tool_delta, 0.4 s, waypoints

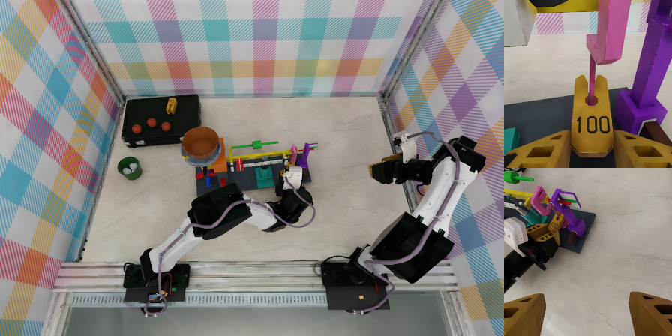R 353 718 421, -54 64 54, 82 26 52, 57. L 126 906 502, 9 19 98, 100 -1 -9, 27. Camera 960, -1 87 50, 100 1 0

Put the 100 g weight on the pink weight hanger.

R500500500500500500501 L491500508499499502473
